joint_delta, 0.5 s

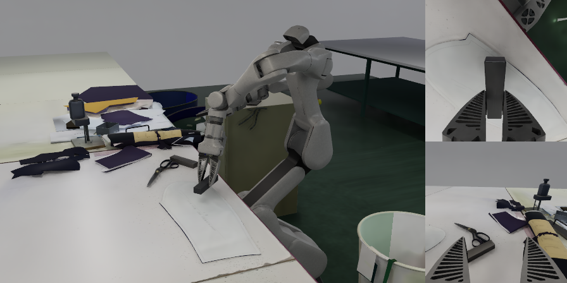R joints -143 5 10 -166 4 -24 7, 354 -268 196, 93 -2 -37, -1 -100 2, 119. L joints -34 32 130 -122 6 45 -65, 485 168 70, 27 26 -93, -68 73 0, 37. Camera 1003 1692 833, -32 -88 -34, -94 34 0

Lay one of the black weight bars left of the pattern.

R500500500500500500500499 L465573531492504467502463
